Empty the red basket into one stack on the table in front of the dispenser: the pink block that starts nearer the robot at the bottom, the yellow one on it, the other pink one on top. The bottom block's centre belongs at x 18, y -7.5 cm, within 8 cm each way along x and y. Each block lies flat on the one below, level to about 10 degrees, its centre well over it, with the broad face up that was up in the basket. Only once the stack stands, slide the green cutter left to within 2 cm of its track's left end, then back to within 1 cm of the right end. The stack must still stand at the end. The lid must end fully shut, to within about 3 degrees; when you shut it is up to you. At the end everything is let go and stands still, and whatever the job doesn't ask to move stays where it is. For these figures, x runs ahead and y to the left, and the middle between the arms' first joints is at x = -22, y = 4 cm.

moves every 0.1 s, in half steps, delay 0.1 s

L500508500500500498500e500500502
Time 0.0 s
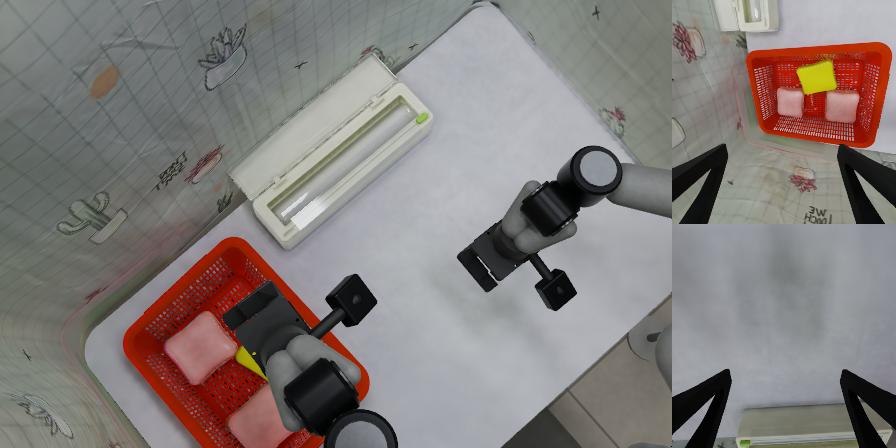C578 R564774296498600498421497439090e649717287 L485721263478594525558533426089e489669166

R497498497 L500530500495502495500e499502506
R497498497 L500562500490504490500e499504513
R497498497 L501592496486504485500e499504521
R497500497 L502610491486506483500e499504525
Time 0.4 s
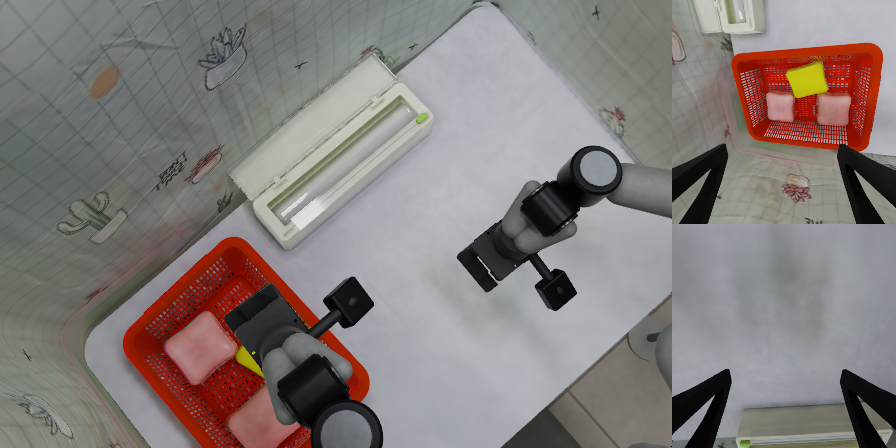C578 R564774296498600498421497439090e649717287 L486734262487597519559523423089e489670169

R497500497 L502622481484504483500e500504527
L499630469484502483500e501504531
L494630456486500483500e503502530
L483624444487496487500e505500530
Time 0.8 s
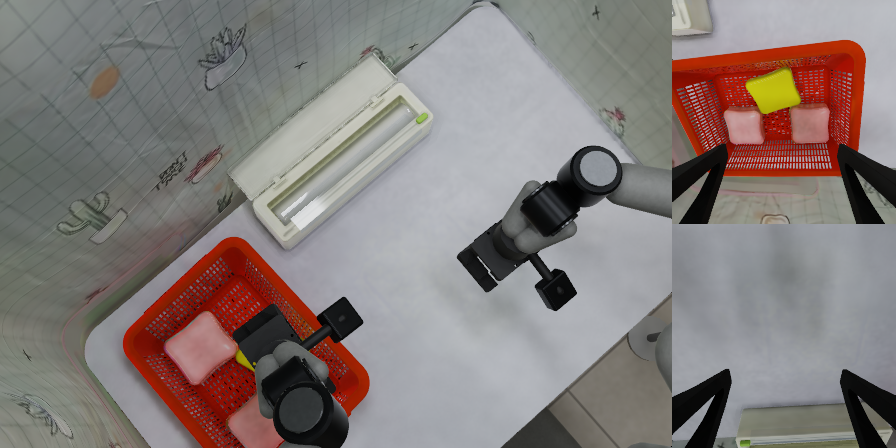C578 R564774296498600498421497439090e649717287 L486758256500600508560507420089e489671173

L471610437488492494500e507498529
L463592437491492498500e506496527
L456572440494492501500e507496523
L449552448497492507500e506496519
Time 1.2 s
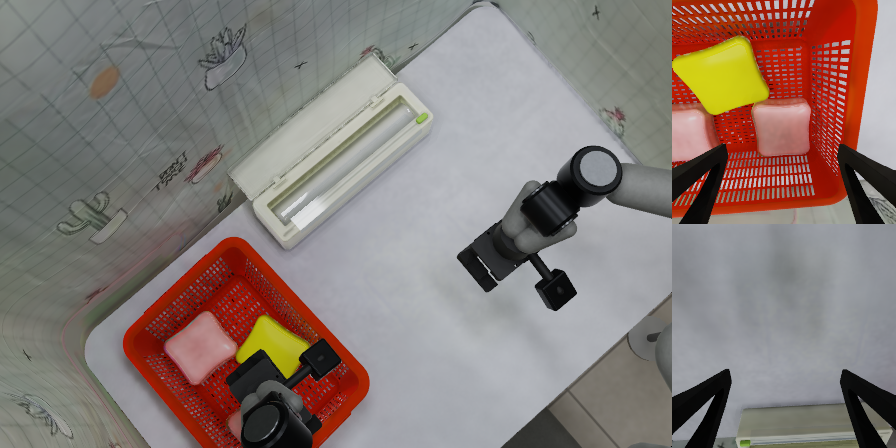C578 R564774296498600498421497439090e649717287 L481781241506600499564495424089e490671178

L459534462499494506500e505496515
L473516479e502496510
L487502497e501498506
L495498503
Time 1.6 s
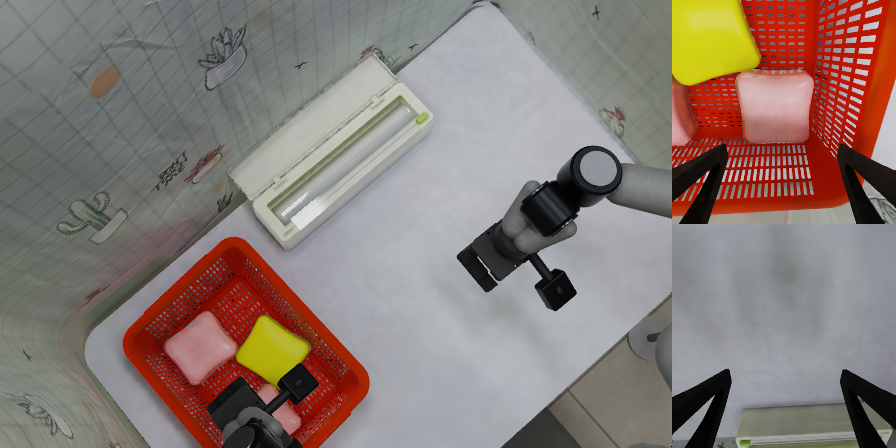C578 R563774296498600498421497439090e649717287 L475787234504600498567496426089e491670180

hold
L498502498
L496502499
L498502498
hold
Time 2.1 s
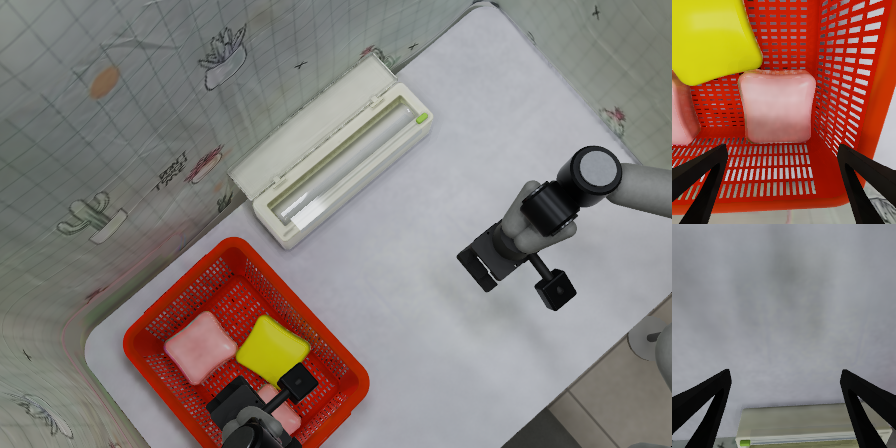C578 R563774296498600498421497439090e649717287 L475787234504600498567496426089e491670181

hold
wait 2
L497516503
L493530506
L497540505
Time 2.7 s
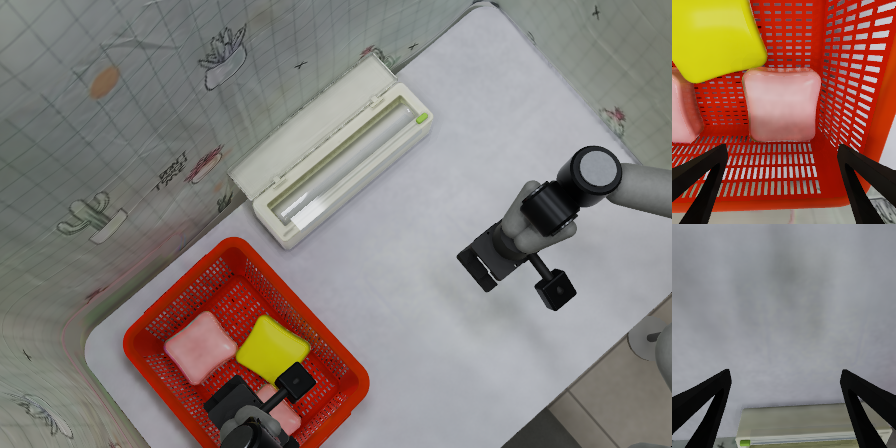C578 R563774296498600498421497439090e649717287 L473789234502600498568497426089e491672182

L505542505
L503534505
L503528503
L499514506
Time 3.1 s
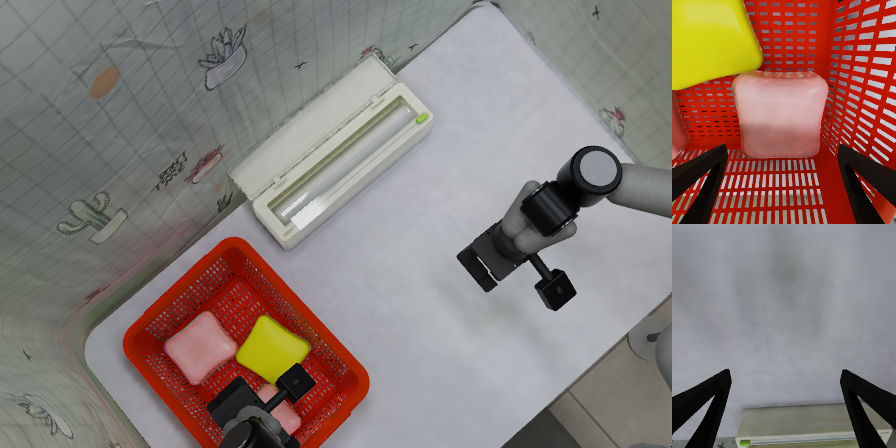C578 R563774296498600498421497439090e649717287 L473796234503600498568496427089e489676184

L501504506
L499498506
L497498507
L497498507
L499498506
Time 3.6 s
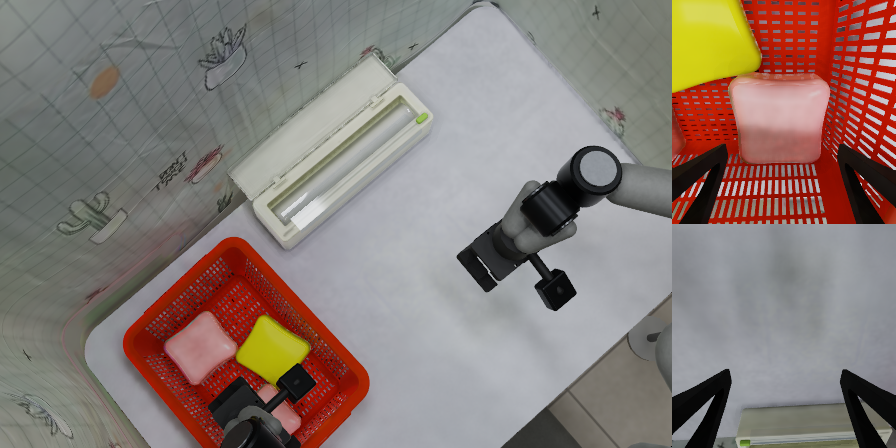C578 R563774296498600498421497439090e649717287 L474797235503600498568496426089e489677185

hold
hold
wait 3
L502512500
L502522500498502500500
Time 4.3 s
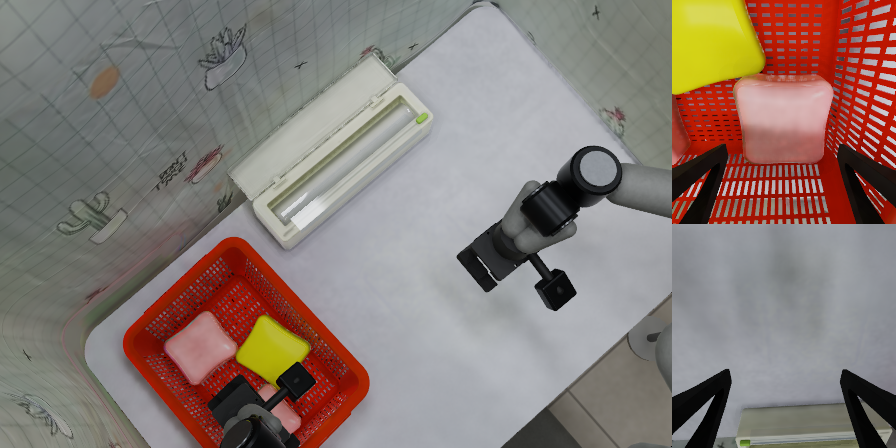C578 R563774296498600498421497439090e649717287 L473797235503600498567497426089e489678185

L503530497
L502530500
L500530500
L500530500
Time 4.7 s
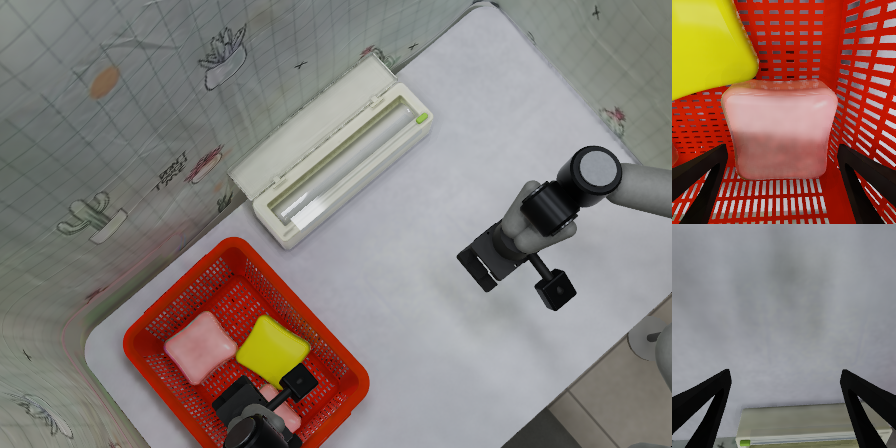C578 R563774296498600498421497439090e649717287 L474802235503600497567496426089e488681187

L502530502
L502528502
L502516502
L502506500
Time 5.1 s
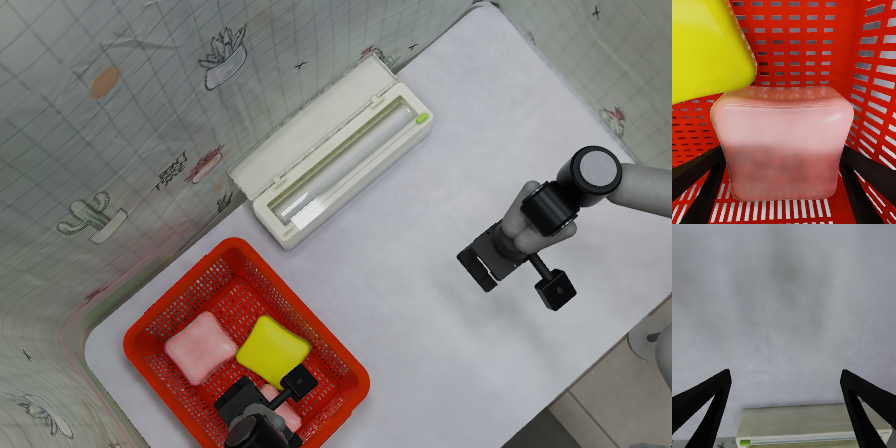C578 R563774296498600498421497439090e649717287 L474808235503600497567496426089e487685189

L502502502500500500480
L502502500500500500480
L500502500500500500484
L500502500500500500485
